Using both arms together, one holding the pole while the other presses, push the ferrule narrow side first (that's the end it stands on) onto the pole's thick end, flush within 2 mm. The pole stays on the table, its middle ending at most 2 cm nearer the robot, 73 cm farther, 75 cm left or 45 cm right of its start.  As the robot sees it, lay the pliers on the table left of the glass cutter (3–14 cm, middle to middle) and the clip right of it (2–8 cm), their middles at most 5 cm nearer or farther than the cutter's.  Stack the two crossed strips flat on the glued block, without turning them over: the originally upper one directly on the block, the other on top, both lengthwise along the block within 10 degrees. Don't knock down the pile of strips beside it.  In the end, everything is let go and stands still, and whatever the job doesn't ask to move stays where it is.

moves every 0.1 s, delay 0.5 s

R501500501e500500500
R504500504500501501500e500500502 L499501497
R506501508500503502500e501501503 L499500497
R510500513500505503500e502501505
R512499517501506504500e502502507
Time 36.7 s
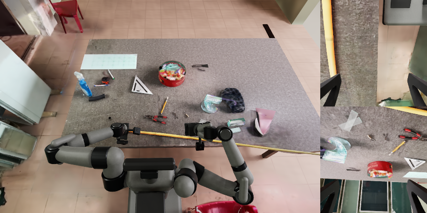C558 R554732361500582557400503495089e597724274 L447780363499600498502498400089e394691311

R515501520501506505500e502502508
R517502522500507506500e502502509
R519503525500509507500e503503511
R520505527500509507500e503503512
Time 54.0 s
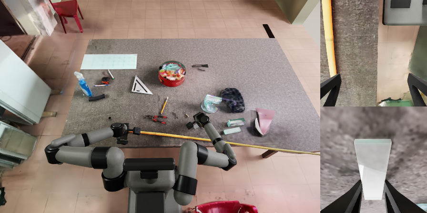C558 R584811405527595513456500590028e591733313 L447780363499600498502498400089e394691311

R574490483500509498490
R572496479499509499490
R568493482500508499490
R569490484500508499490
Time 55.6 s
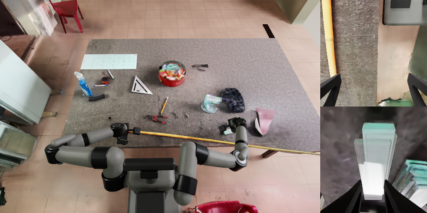C558 R642806389530595504480502598028e597724310 L447780363499600498502498400089e394691311

R500499503501500500509
R500498502
R501497502
R501498501
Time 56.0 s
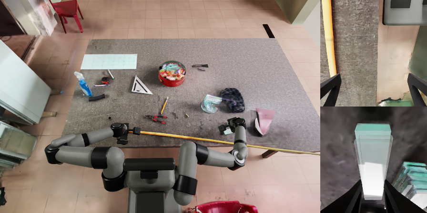C558 R643806390530595505480501598028e596725311 L447780363499600498502498400089e394691311

hold
hold
hold
hold
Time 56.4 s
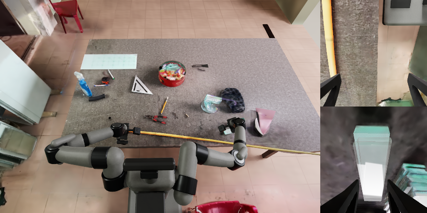C558 R642807391530595505480501598037e597724310 L447780363499600498502498400089e394691311

R500490501
R500481500
R492469504501504503500
R484463507502508505500
R467475515504513510500
R455491517505518514500
R445503518505519517500
R440506519505519519500
R441504520506519519500
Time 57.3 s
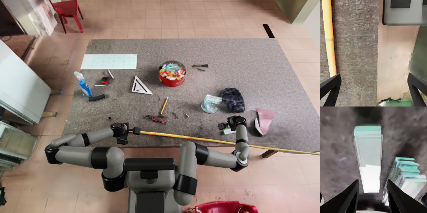C558 R637797393525597506485497599037e599721309 L447780363499600498502498400089e394691311

R442501522507519518500
R442500523507519518500
R441501522506519518500
R441501523507519518505
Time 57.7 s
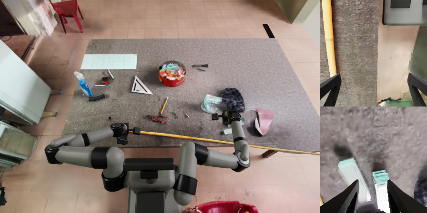C558 R618794400506599510514489598037e599721308 L447780363499600498502498400089e394691311

R440499524508519519505
R442498524507518518500
R444500522506517518500
R450502520506515516500
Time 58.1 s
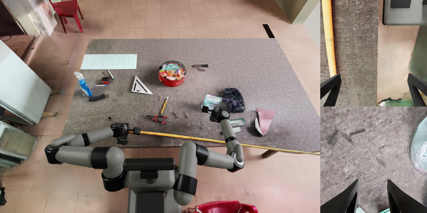C558 R596795409486597520544488589037e594730310 L447780363499600498502498400089e394691311

R455504517506514514500
R470514510503510510500
R478521506501505507500
R490517503501502503500
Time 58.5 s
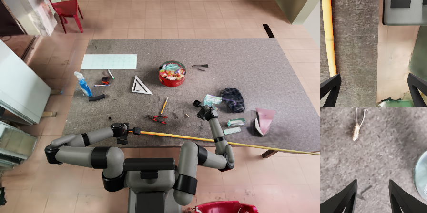C558 R574795418472590534569494572041e586742313 L447780363499600498502498400089e394691311

R495513500
R498506500
R499503500
hold
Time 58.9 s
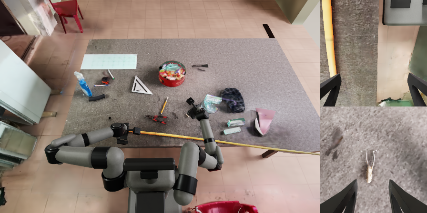C558 R561799423465583544579500561041e577752315 L447780363499600498502498400089e394691311

hold
hold
hold
hold
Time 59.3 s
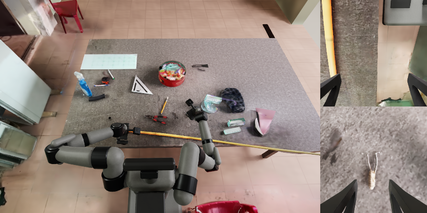C558 R560802423465582545579501561041e574754315 L447780363499600498502498400089e394691311

hold
R497508503499503500500
R496516505499506500500
R494519504500504501500
R496518502
R500514500
R499510499
R499505500
R499504500
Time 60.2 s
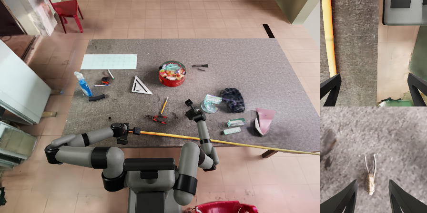C558 R559806425467582547582501557041e572755316 L447780363499600498502498400089e394691311

R499502500500500500460
R499501499500500500460
R498501499499500501473
R499501499499500500489
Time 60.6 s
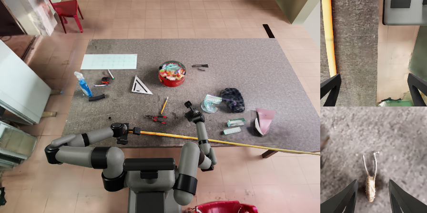C558 R559811425467582547582501557041e570757316 L447780363499600498502498400089e394691311

R499501499499500500489
R499501499500500500489
hold
hold
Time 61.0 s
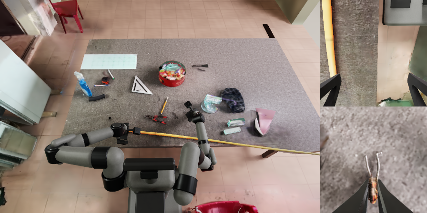C558 R559811425467582547582500557012e569757316 L447780363499600498502498400089e394691311

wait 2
R500492499
R500484499
R494476505500504500490
R488469512500508500490
R472475525502516500490
R457485533503521500490
R446493532502523502490
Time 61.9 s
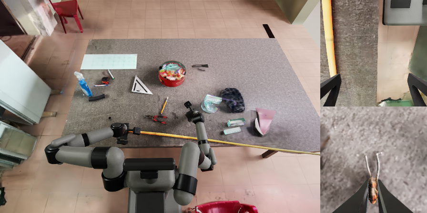C558 R558810424467582547583501556012e568757317 L447780363499600498502498400089e394691311

R448496530501523503490
R455495529501521502490
R461491528501520502490
R469496523502515502490
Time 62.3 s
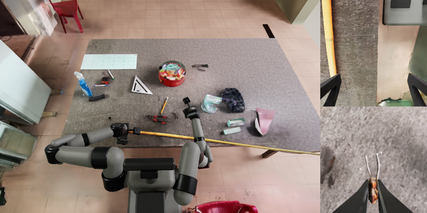C558 R550802431480583553593499537012e558758323 L447780363499600498502498400089e394691311

R474503519502511502490
R488511510501506501490
R498514504
R503510502
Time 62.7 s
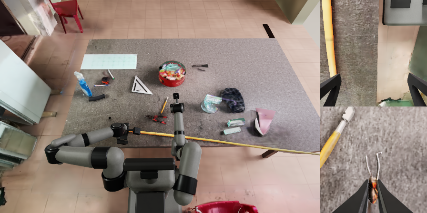C558 R533804440497583555600499506012e532757333 L447780363499600498502498400089e394691311

R504508502
R504503503
R505501502
R504500502501501499519
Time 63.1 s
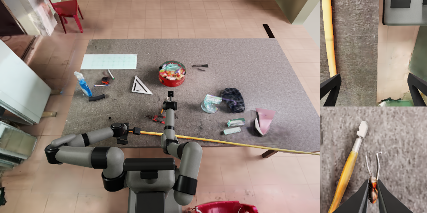C558 R525808445501582557600501496012e521752338 L447780363499600498502498400089e394691311

R504499502501501499519
R504498502500500500516
R504500501
R504499501
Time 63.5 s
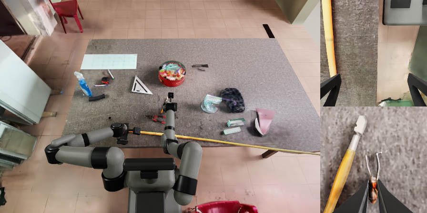C558 R525811444501582557600502496012e521752338 L447780363499600498502498400089e394691311

R503498501
R503498501
R502499501
hold
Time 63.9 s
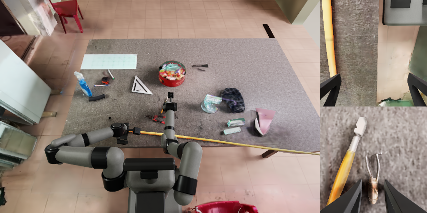C558 R526811445501582557600501496029e521751338 L447780363499600498502498400089e394691311

R502499501
hold
hold
hold
R500490500
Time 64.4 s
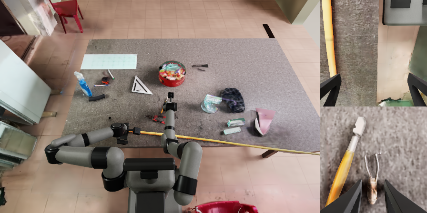C558 R526811445501582557600501496029e521751338 L447780363499600498502498400089e394691311

R500481500
R497465499501497500500
R491455497502493500500
R486468490503484501507
R483486483502477501507
R485506475500475501509
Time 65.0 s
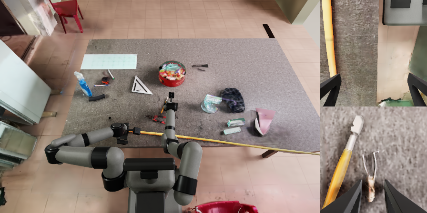C558 R527808444502583556600501495029e522752338 L447780363499600498502498400089e394691311

R486509475501474501506
R482506478502473501508
R481502480503473501506
R480501480503473501508
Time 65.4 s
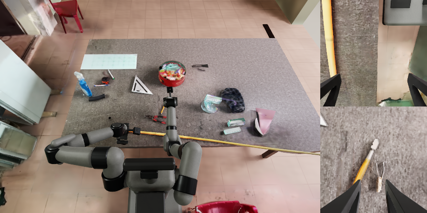C558 R521791443487579560598503517035e529755334 L447780363499600498502498400089e394691311

R480500480504473502506
R480500480503473502509
R479501479503472502506
R479500480503473502508
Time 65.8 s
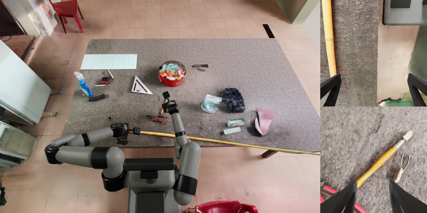C558 R514795433464578551585505552045e546759328 L447780363499600498502498400089e394691311

R480502481503475501505
R482505482502478501507
R484509483501480502505
R488515488501485501500
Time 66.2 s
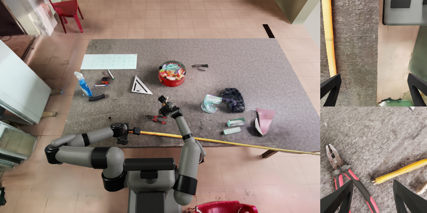C558 R506794425444574537559504581055e558757325 L447780363499600498502498400089e394691311

R490519490500489501500
R492516493500494501500
R495512497
R494505499
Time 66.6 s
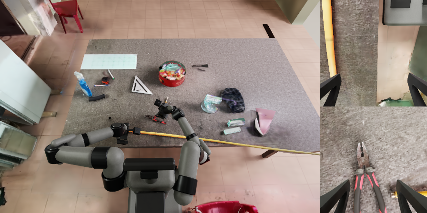C558 R498796418432571519527501596063e564753325 L447780363499600498502498400089e394691311

R494503498
R495502498
R495502498
R495502498
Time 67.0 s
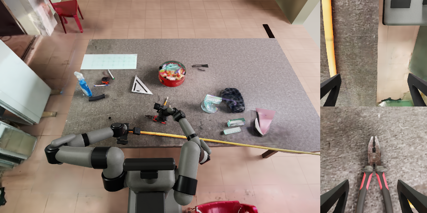C558 R498801417431571514521501598064e564753326 L447780363499600498502498400089e394691311

R495501498
R496501498
R497501498
hold
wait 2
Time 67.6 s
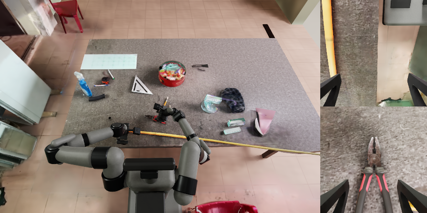C558 R497801417431571514520501598064e563753326 L447780363499600498502498400089e394691311

hold
R498507504500502500500
R495514508500504500500
R496518506
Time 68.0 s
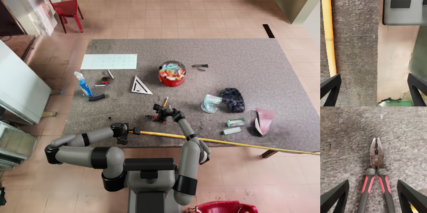C558 R497802416430571513520501598064e562754326 L447780363499600498502498400089e394691311

R497518502
R500514501
R501509500
R501504501
R501503501
R501502501500500500460
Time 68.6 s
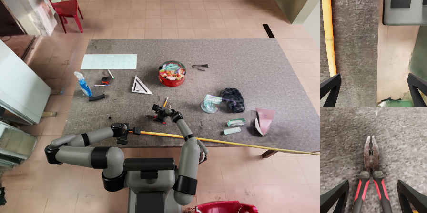C558 R495808418431571516523501597064e560755326 L447780363499600498502498400089e394691311

R502501501500500500460
R502500501500501500460
R502500501499501500460
R502500501499501500460
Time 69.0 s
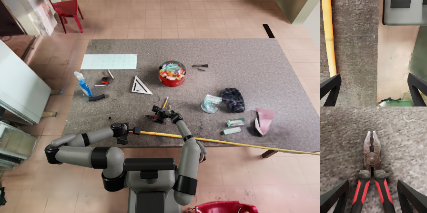C558 R495810418431570516523501597064e558755327 L447780363499600498502498400089e394691311

R501500501500500500460
hold
hold
hold
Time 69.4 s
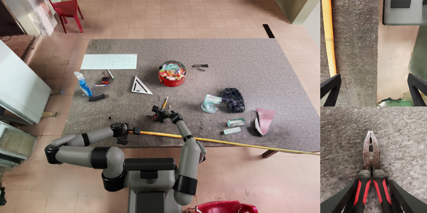C558 R495810418431570516522501597043e558755327 L447780363499600498502498400089e394691311

hold
R501491500
R501482500
R500475506500507500490
R497470513501513500490
R494478521501520501490
R491487524501524502490
R490492525502526502490
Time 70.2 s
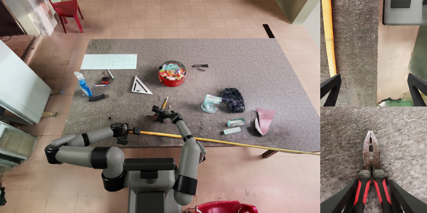C558 R495809418432571516524501597043e558756327 L447780363499600498502498400089e394691311

R489493524502526501490
R490493525501526501490
R491491526502526502490
R491492525502526502490
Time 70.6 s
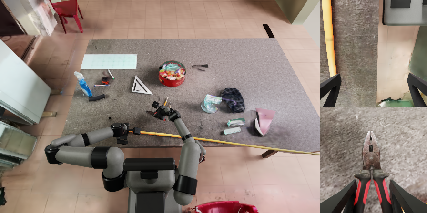C558 R495803425439572533549502587043e554757326 L447780363499600498502498400089e394691311

R490493524501526502490
R490492524501525502490
R490492522501523502490
R490495520502519501490
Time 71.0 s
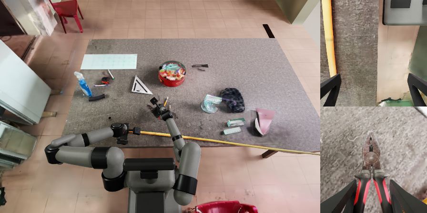C558 R493803434457572554578501562043e537761327 L447780363499600498502498400089e394691311

R491496519502516501490
R493503513502509501490
R495508509503503501490
R499509505
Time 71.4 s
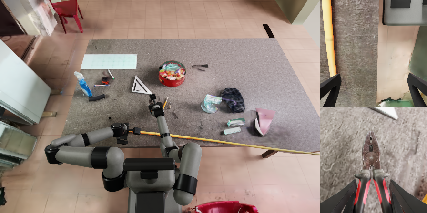C558 R492804442479573565595500530043e520758330 L447780363499600498502498400089e394691311

R503503505
R501498505
R502497505e506498504
R501496505502500500515e506498504
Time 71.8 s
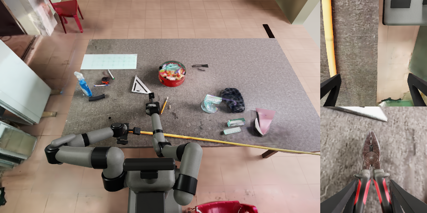C558 R488809446488573568599502516043e511752334 L447780363499600498502498400089e394691311

R502495505502500499515
R502495504502500499514
R501497502
R501498501
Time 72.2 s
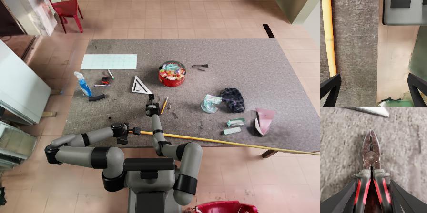C558 R489811446489572568599502515043e511751335 L447780363499600498502498400089e394691311

hold
hold
hold
hold
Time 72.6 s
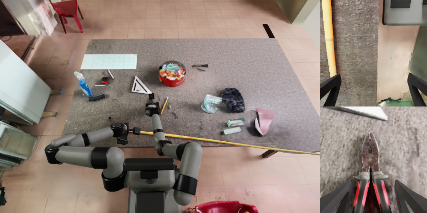C558 R489810447489571569599501515057e512751336 L447780363499600498502498400089e394691311

hold
hold
hold
hold
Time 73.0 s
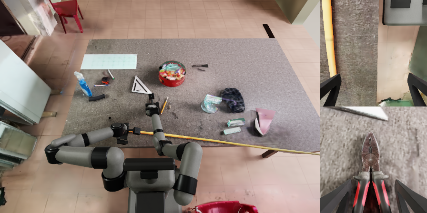C558 R489810447489571569599501515057e512751335 L447780363499600498502498400089e394691311

R500493500 L494502508500501502500
R500486500 L489504515501501505500
R498476498499496500500 L479507529502503509491
R497471496499493500500 L478508537501505510491
R495477492499487500500 L470509547502505513486
R494486487499481500500 L468510553503506515492
R496494485499478499500 L467511555502507516486
R499496486499479498500 L468512555501507515491e521511530
R498494489499481499500 L469511553502506515487
